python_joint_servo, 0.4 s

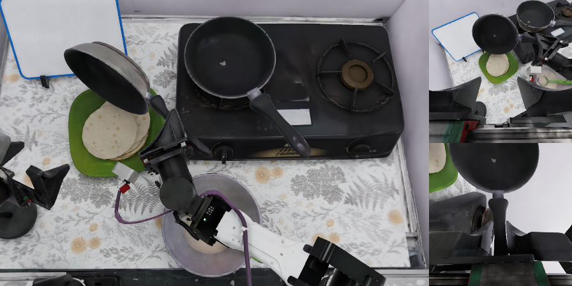R joints 59 109 62 41 38 -90, 371 63 212, 93 36 -9, 5 11 99, 29. L joints 14 53 65 -44 34 19, 270 283 296, 82 -38 -43, -42 -91 0, 92. Camera 145 -3 852, 26 -3 -96, -1 -100 3
right.servo_j([1.034, 1.910, 1.089, 0.711, 0.662, -1.573])
right.gripper.move(0.029)
left.servo_j([0.237, 0.922, 1.131, -0.764, 0.600, 0.331])
left.gripper.move(0.092)

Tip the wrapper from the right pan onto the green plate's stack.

right.servo_j([1.040, 1.907, 1.075, 0.792, 0.690, -1.585])
right.gripper.move(0.000)
